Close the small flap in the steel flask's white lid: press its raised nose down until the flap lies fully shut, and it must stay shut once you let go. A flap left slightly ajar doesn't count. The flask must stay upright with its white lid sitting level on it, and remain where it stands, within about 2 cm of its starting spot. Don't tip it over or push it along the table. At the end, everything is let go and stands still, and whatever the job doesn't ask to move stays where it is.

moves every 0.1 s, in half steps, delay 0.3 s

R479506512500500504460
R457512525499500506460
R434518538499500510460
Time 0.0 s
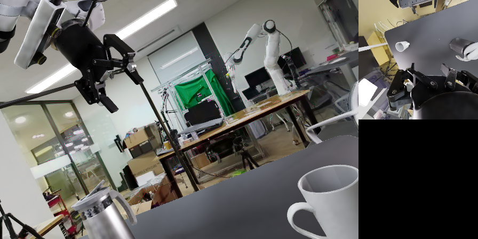C500 R481481358527596501415523548088e405403253

R418524543499502512460
R420522543498502514460
R422524543498504514460
R422526543498504514460
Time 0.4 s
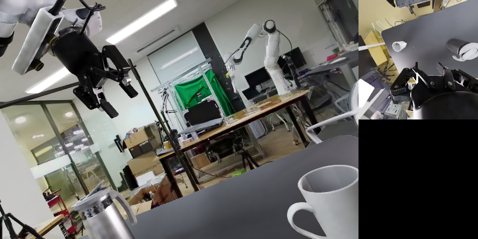C500 R475483362525597502414521547062e405403254

R426526542498504514460
R426530542498504514470
R426532542498504514479
R430532542498502514488
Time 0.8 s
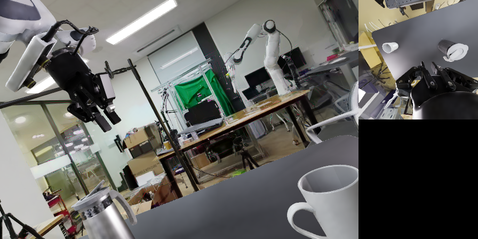C500 R463488368519598502413516547026e405403257

R430538542498502514500
R432542544498504514500
R436542543500504514500
R456530537501504510500
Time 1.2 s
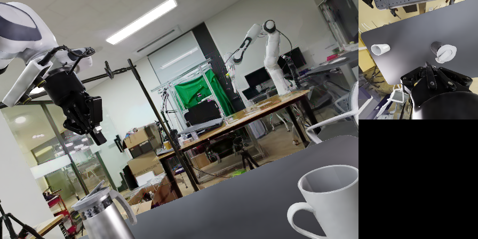C500 R450494374511599500412510546000e407403262

R465526532503502508500
R471524529503502508500
R473522527503504508500
R475520525503504506500
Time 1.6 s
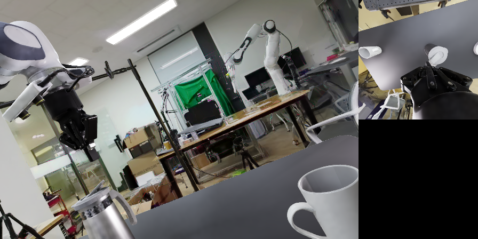C500 R443499378506600499412506546000e408403266

R478518523502504504500
R480514520
R482512520502502504500
R482512518
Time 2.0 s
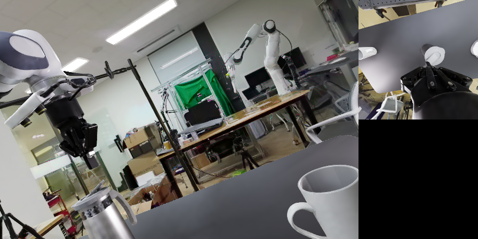C500 R439503380503600499412503547000e409403269

R484510518503502506500
R486510518502504504500
R490506515
R492502515
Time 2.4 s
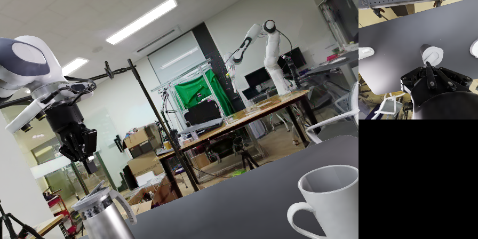C500 R437505381502600499412502547000e409404270

R493498513
R495496513
R495496513
R495498511
